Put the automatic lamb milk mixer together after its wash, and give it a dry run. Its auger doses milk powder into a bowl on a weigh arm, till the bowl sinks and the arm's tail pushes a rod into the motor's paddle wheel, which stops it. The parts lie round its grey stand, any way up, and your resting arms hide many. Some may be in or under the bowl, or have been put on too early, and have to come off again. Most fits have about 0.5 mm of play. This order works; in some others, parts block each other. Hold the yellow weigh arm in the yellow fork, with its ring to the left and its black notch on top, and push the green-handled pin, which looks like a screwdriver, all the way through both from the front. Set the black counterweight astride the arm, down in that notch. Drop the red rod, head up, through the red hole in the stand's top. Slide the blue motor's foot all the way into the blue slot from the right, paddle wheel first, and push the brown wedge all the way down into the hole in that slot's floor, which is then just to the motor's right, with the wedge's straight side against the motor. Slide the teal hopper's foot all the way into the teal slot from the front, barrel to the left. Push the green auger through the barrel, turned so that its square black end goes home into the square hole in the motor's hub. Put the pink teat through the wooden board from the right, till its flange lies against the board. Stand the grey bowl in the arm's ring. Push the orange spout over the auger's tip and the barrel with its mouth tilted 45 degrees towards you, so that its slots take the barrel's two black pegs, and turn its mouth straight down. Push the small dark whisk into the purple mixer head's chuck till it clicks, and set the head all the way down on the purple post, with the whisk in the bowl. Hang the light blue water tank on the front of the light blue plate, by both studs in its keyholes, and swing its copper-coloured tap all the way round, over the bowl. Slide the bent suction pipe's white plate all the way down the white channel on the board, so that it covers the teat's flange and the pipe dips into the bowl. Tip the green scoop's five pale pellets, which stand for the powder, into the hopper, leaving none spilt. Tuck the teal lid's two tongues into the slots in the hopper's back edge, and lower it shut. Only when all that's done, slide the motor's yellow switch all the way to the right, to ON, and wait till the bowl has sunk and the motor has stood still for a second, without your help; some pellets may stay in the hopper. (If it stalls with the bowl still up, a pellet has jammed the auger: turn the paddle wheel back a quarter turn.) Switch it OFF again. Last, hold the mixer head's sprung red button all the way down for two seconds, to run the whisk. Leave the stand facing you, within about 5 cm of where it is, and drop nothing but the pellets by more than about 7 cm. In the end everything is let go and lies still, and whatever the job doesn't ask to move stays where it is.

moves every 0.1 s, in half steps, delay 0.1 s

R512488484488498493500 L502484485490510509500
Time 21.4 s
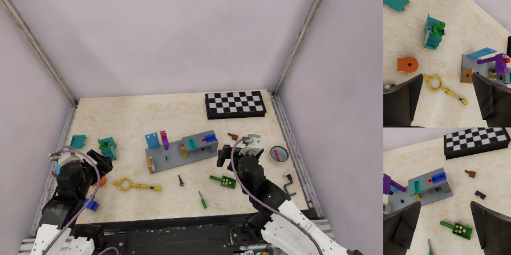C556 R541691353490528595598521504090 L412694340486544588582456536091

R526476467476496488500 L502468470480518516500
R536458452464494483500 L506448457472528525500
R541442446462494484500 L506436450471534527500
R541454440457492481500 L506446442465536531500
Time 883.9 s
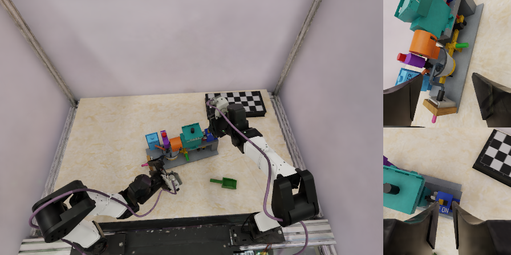C556 R523701388450553569582503557025 L478719351562523575547567442090

R503456512513508496500
R515456516513512496500
R523460520515514495500
R525464522515516495500
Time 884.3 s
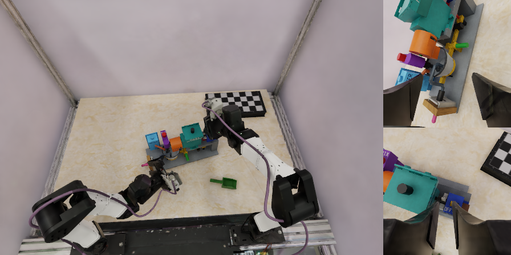C556 R518701386447553567580504560025 L478719351562523575547567442090

R526464524515514495500
R526468524515514495500
R526472524515514495500
R528474525515514495500
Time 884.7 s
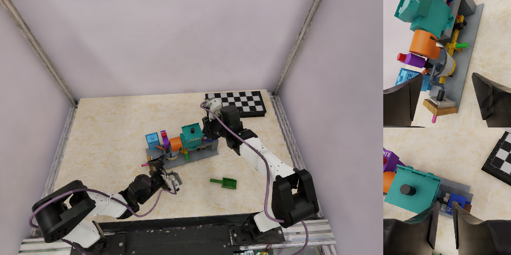C556 R517701386448553567580503560025 L478719351562523575547567442090

R528474525515514495500
R532476524515514495500
R534476523513514496500
R534478523513514496500
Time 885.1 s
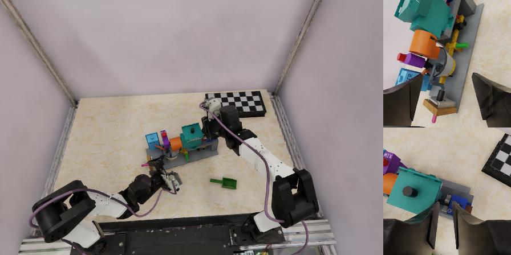C556 R516701386447552567580503560025 L478719351562523575547567442090

R534478523513514494500
R531480520511512495500
R525482514510510497500
R518488511506506498500
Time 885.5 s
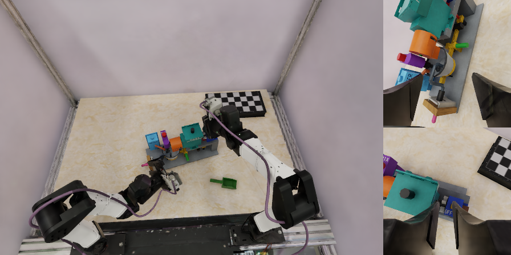C556 R518699387450550571582501557025 L478719351562523575547567442090

R512496507
R505502503
R500506500
R498504499
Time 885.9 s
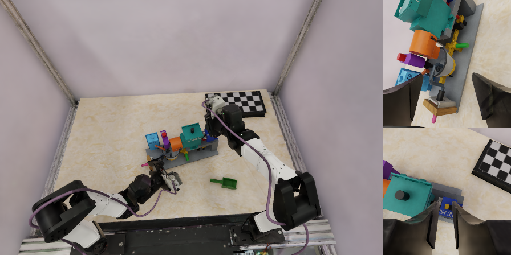C556 R520697389452549573584499555025 L478719351562523575547567442090

R498504499
R498506499
R498506499
R500504500
R500504500
R500504500
R500504500
R500504500
R500504500
R498504499
R498504499
R498504499
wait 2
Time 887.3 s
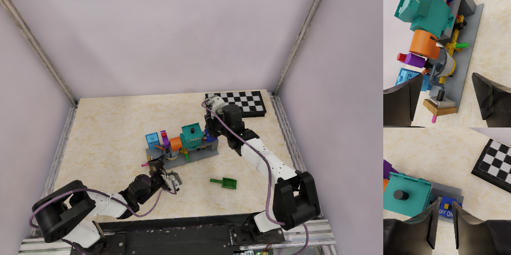C556 R520698389453549573583498555025 L478719351562523575547567442090

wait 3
R501506502
R502516501
R503524503
R503532503
R503526503
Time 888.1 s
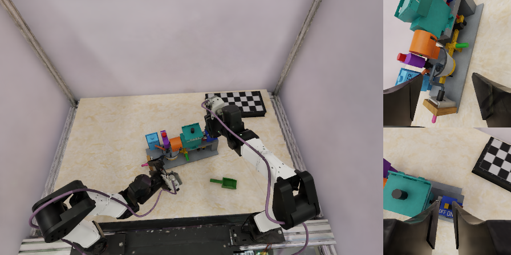C556 R520700388453550573583499555025 L478719351562523575547567442090

R503522503
R502516506
R502516506
R501520504
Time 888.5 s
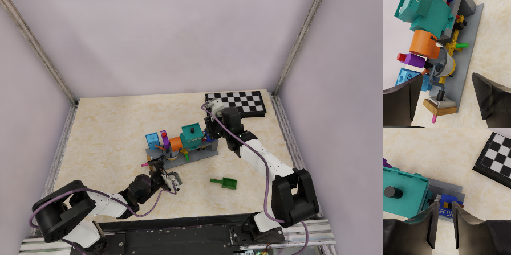C556 R521703388453551572584499555025 L478719351562523575547567442090

R501522504
R501522504
R499516504
R499510504
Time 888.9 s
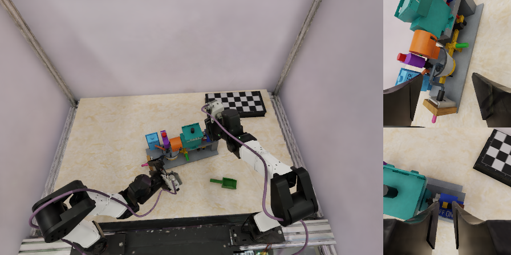C556 R521706389454551572584499555025 L478719351562523575547567442090

R499502502
hold
hold
hold
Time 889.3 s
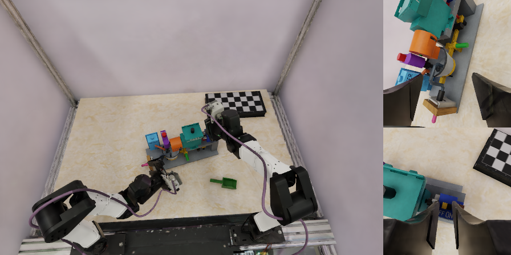C556 R521706389453551573584499555025 L478719351562523575547567442090

hold
hold
hold
hold
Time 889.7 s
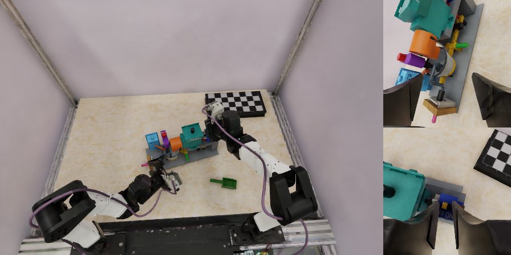C556 R521707389453550573583499555025 L478719351562523575547567442090

hold
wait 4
R506500500
R511500501
R516500504
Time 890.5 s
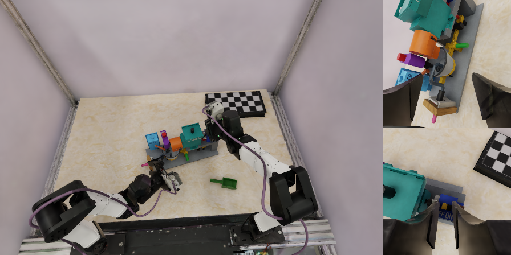C556 R521707389453549573583499555025 L478719351562523575547567442090

R516500504
R513498502
R513498502
R516498504
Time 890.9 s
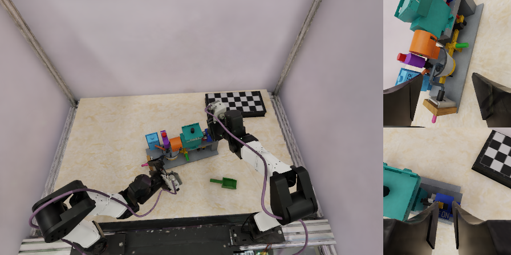C556 R523707390452549573583499556026 L478719351562523575547567442090

R521500506
R531500512502508493500
R540500515504514491500
R550502521504520486500
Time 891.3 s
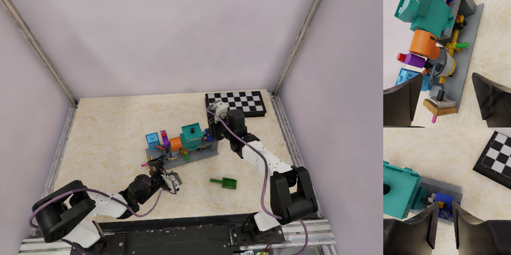C556 R523707390450549571582501557026 L478719351562523575547567442090

R559502524504524486500
R561502524506524484500
R559502524506524484500
R557500523506524484500
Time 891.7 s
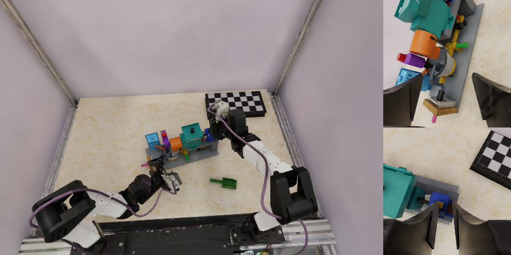C556 R525707391451549572583500556027 L478719351562523575547567442090

R557500523506524484500
R557500523506524484500
R557500523504524484500
R557500523504524484500
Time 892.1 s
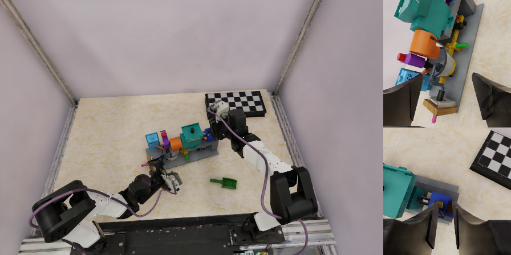C556 R525707391451549572583499556027 L478719351562523575547567442090

R554500522504524486500
R537500514503518489500
R526500509502512491500
R516500506502508493500
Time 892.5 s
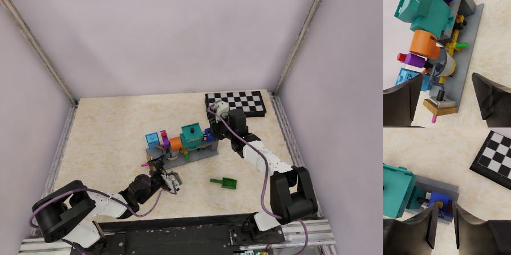C556 R525707391451549572583499556027 L478719351562523575547567442090

R514500504502508493500
R507500502501506496500
R500500500501504496500
R495500497
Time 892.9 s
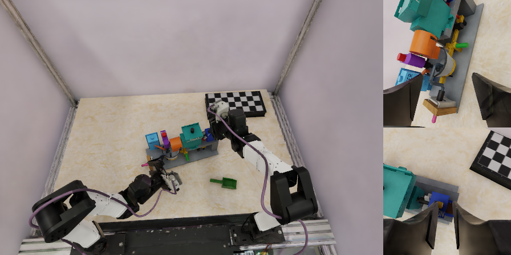C556 R525707391451549572583499556027 L478719351562523575547567442090

R490500495499502498500
R488500495
R488500495
R483500492
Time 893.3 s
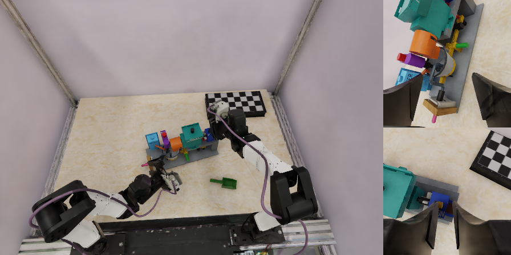C556 R525707391451549572583499556027 L478719351562523575547567442090

R483500492
R485500492
R486498494
R485498492
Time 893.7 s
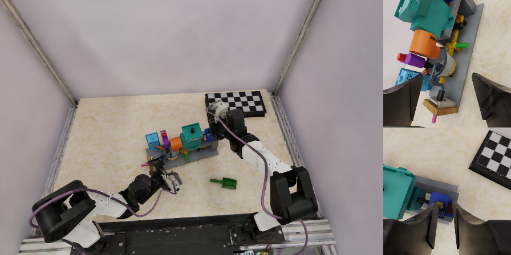C556 R525707391453549573583497555027 L478719351562523575547567442090

R485498492
R485498492
R486498494
R490498495
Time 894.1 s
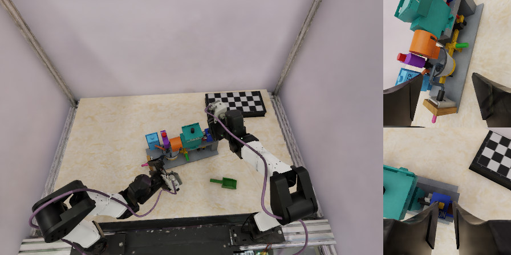C556 R524707390453549573583497555027 L478719351562523575547567442090

R495498497
hold
hold
hold
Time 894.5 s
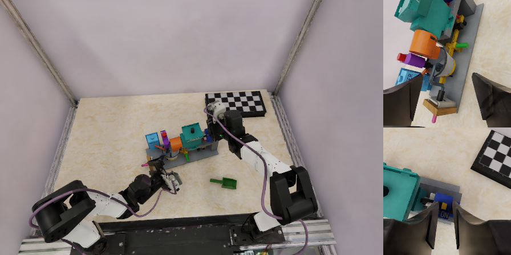C556 R523707390453549573584498555027 L478719351562523575547567442090

hold
hold
hold
hold
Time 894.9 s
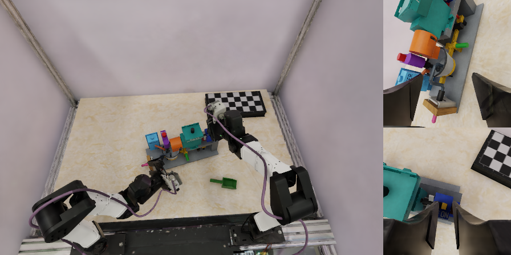C556 R523707390453549573584498555027 L478719351562523575547567442090

hold
hold
hold
hold
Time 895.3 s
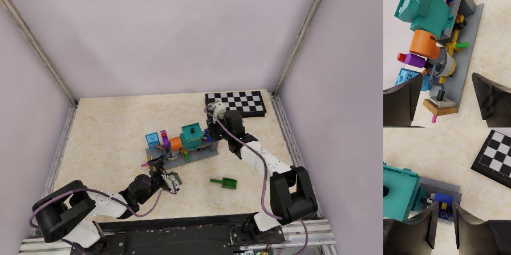C556 R523707390453549573584498555027 L478719351562523575547567442090

hold
hold
hold
hold
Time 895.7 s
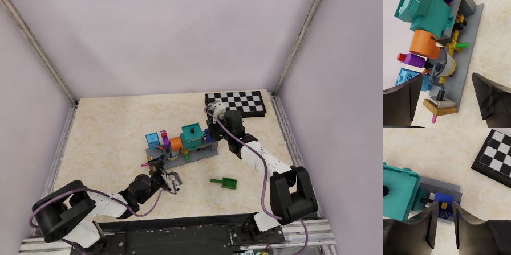C556 R523707390453550573584498555027 L478719351562523575547567442090

hold
hold
hold
hold
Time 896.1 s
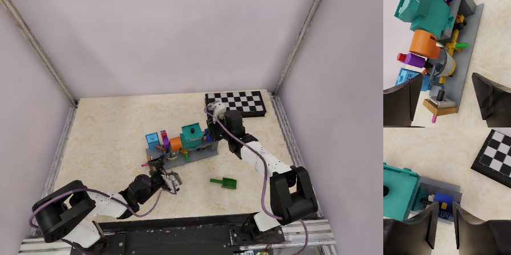C556 R523707390453550573584498555027 L478719351562523575547567442090

hold
hold
hold
hold
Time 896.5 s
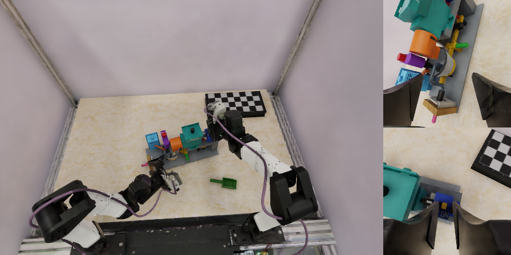C556 R523707390453550573584498555027 L478719351562523575547567442090

hold
hold
hold
hold
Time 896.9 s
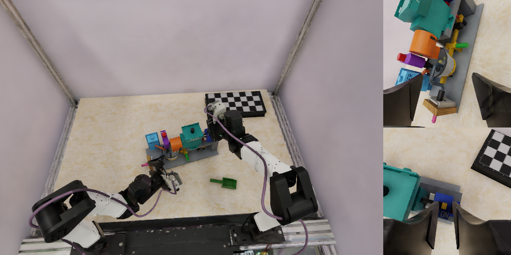C556 R523707390453550573584498555027 L478719351562523575547567442090

hold
hold
hold
hold
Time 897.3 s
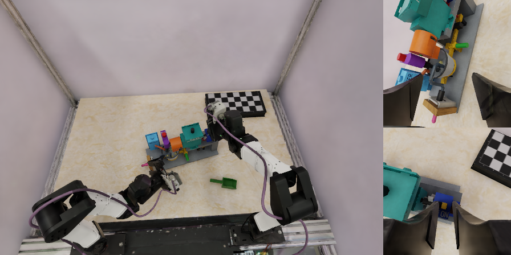C556 R523707390453550573584498555027 L478719351562523575547567442090

hold
hold
hold
hold
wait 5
